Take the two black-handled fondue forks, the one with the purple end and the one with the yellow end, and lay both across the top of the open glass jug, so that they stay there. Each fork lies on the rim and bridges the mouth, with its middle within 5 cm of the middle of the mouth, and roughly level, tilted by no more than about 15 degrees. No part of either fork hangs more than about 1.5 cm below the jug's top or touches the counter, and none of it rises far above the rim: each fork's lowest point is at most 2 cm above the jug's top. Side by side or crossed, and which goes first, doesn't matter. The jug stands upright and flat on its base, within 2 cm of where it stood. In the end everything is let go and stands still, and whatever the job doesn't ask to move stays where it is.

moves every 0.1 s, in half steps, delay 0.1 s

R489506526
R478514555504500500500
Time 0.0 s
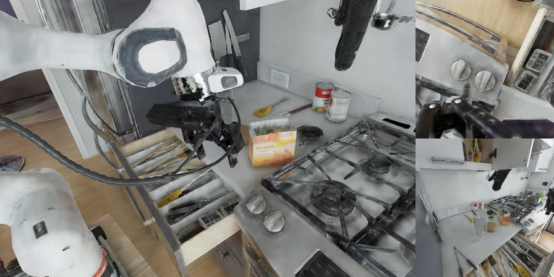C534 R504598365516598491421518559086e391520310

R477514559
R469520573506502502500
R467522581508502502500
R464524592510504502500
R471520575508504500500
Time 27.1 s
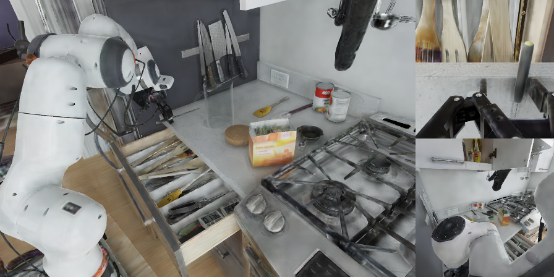C534 R447648509517598511446500584053e434538391

hold
hold
hold
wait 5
R500500496500500500460
R500500496500500500460
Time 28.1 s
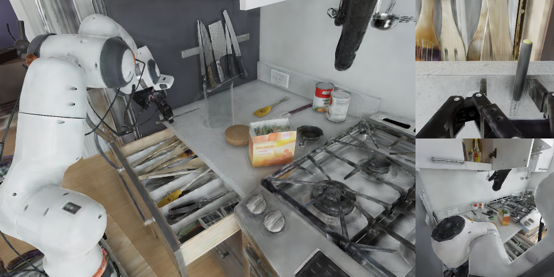C534 R447647509518598511446500584051e434539391

R500500496500500500460
R500500496500500500460
R500500496500500500468
R500500496500500500477
R500500496500500500486
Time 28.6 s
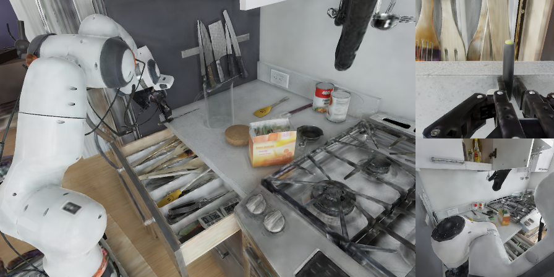C534 R447647509518598511446500584013e434539391

R500500496500500500489
R500500496500500500489
R500500496500500500489
hold
hold
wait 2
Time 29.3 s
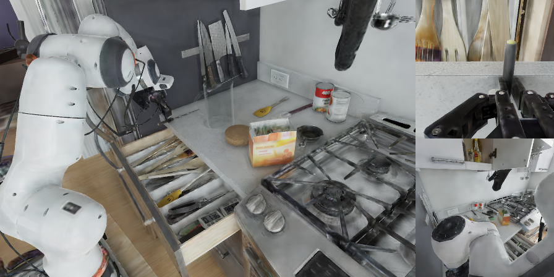C534 R447647509518598511446500584011e434538391

R508480498
R516462497
R528422495
R538392490
R543366484
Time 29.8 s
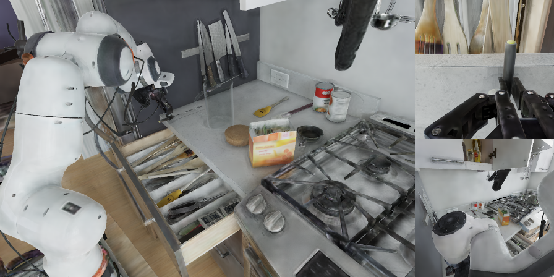C534 R449642509519597513446500584011e434536389

R541352484496496504490
R535348486494496506490
R532352489494494508490
R530356491494488510490
R530360493494482510490
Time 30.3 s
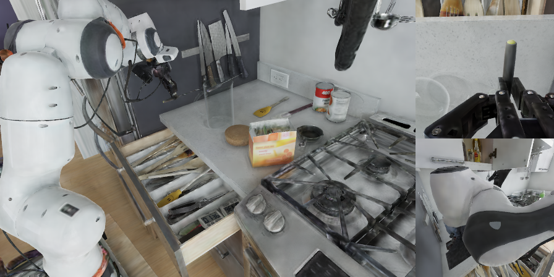C534 R460616506522597513447501585011e433529381

R532362493495476512490
R532362495495472512490
R549380482495468512490
R567396471495468512490
R574440461495470512490
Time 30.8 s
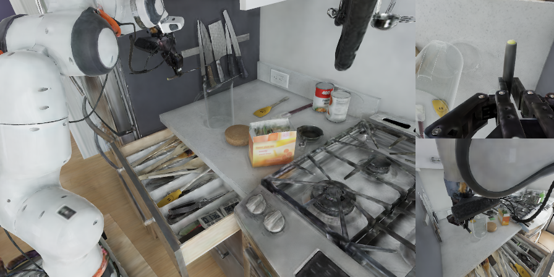C534 R470590503520597514438502578011e434526376

R574474457495472512490
R566498455495474512490
R560510453496476510490
R550514454496478510490
R542510460498480510490
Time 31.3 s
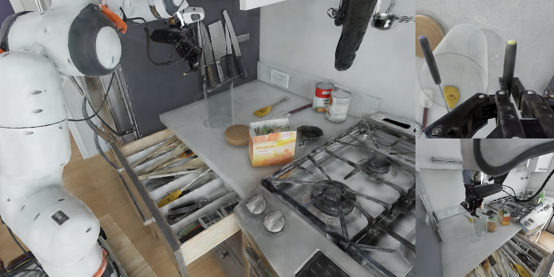C534 R487586494517598513429503570011e437525372

R533506469500482508490
R519502481502484508490
R513500487504486508490
R510500492504488506490
R510500494504490506490
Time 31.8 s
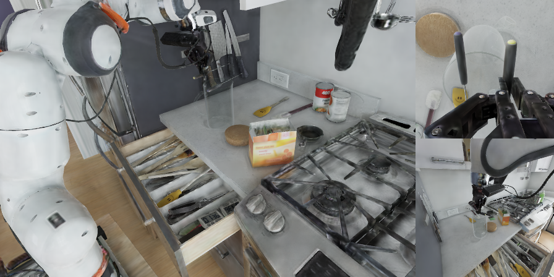C534 R494588488515598511425503566011e439524369

R508500494504492506490
R506498496504492508490
R506498496506492508490
R508498498506492508490
R506496498504492506490
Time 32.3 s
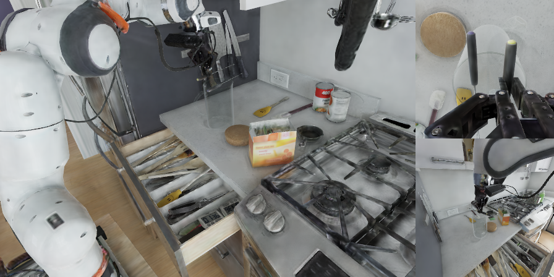C534 R498589485514598512425503566011e439523368

R500496502504492506490
R494494506504492506490
R492494508504492506490
R490494508504492506490
R490494508504492506490
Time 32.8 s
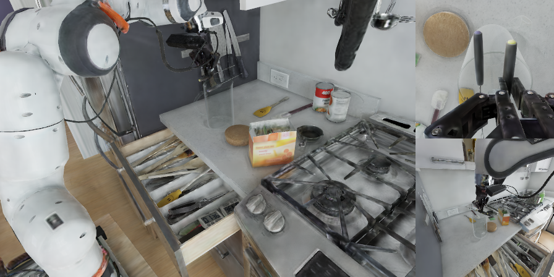C534 R499589485514598512425503566011e439523368

R494494506504494506490
R496496504504496504490
hold
hold
hold
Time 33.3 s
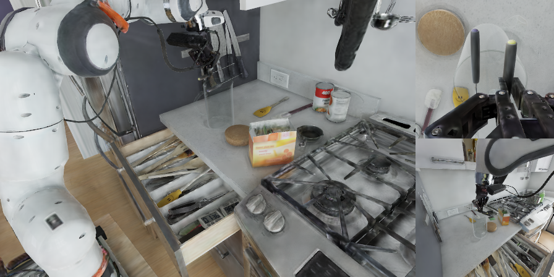C534 R498588485512598514423500563011e440523367

hold
hold
hold
hold
hold
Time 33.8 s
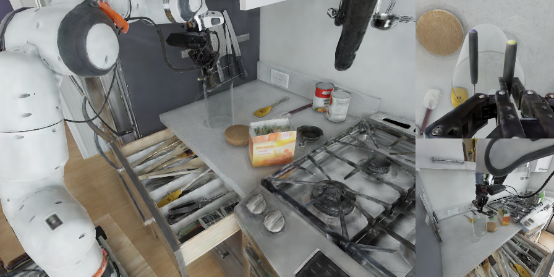C534 R498589485511598514422500563011e440523367

R502512500
R502524500
R502530500
R502530500
R502522500
R500518500
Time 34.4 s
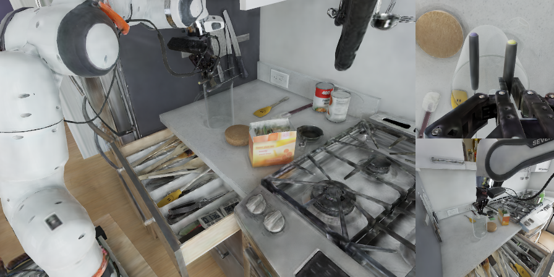C534 R498593485511598514422500563011e440523367

R500516502
R500518502
R502520502
R502516502
R502510502
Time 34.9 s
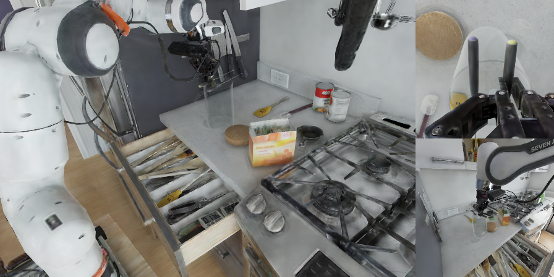C534 R498596485511598515422500563011e440523367

R502506502
R502502502
hold
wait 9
R500500502498500500516
R500500502498500500516
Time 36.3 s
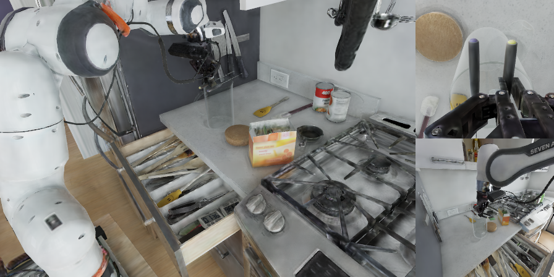C534 R498597485511598515422499563011e440523367

R500500502498500500516
R500500502498500500508
hold
hold
hold
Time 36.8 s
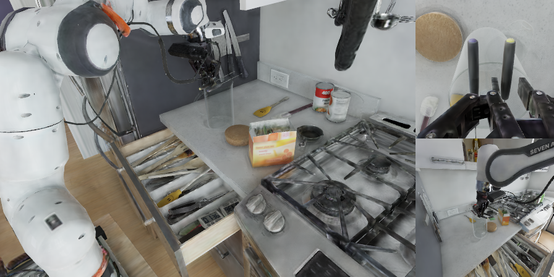C534 R498597485511598515423499563027e440523367

hold
hold
hold
hold
R500478498
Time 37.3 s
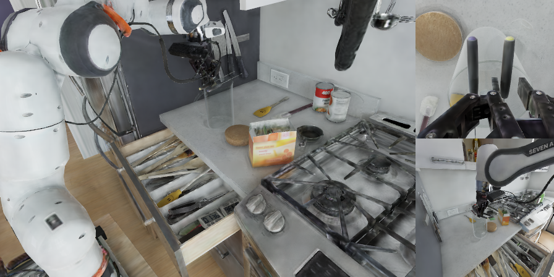C534 R498597485511598514423500563027e440523368

R500456500
R498422498500500500510
R496396496502500500510
R492392490502500500521
R487398485502500500513
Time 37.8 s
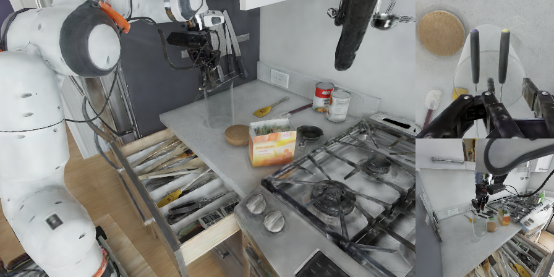C534 R498586485511598513423500564037e440523368

R487432487500500500512
R488464491
R492488494
R494500496
R496502496
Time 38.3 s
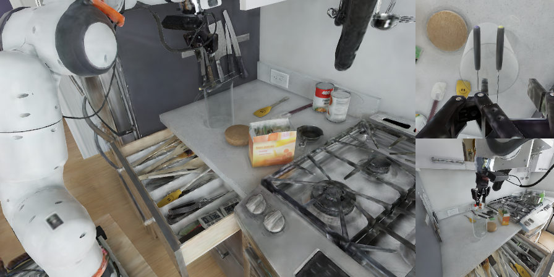C534 R497575484512598513423501564050e439522367

R496502498
R496502498
R496502498
R496502498
R496502498
R496502498
R496502498
R496500498
R496500498
R496498498
R498498498
R498498500
R498498500
